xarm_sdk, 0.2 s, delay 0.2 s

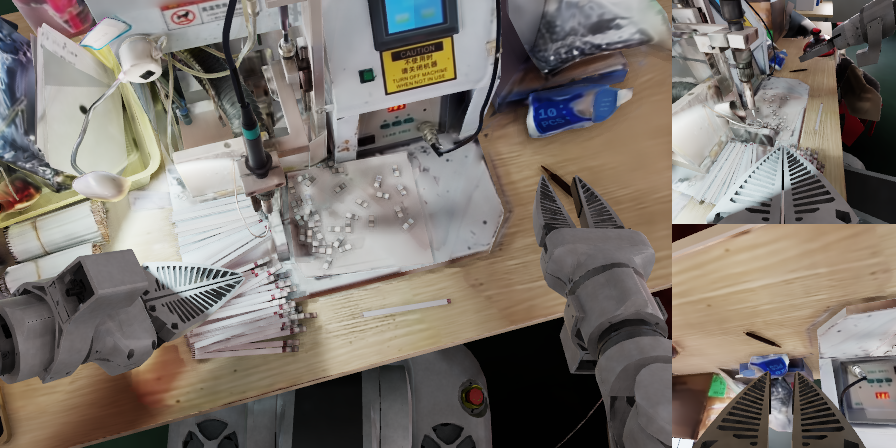R 592 -269 60, 84 -1 -55, 1 100 0, 30. L 470 102 83, 38 -67 -64, -87 -49 0, 0. Camera 285 -12 798, 33 0 -94, 1 -100 0
right.set_servo_cartesian([592.2, -268.8, 59.7, 179.6, 56.6, 179.1])
right.set_gripper_position(211)
left.set_servo_cartesian([470.5, 102.2, 83.2, -179.6, -50.6, -60.7])
left.set_gripper_position(0)

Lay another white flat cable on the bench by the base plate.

right.set_servo_cartesian([592.1, -268.6, 59.5, 179.6, 56.7, 179.2])
right.set_gripper_position(222)
left.set_servo_cartesian([479.6, 145.3, 54.0, -179.8, -50.5, -56.4])
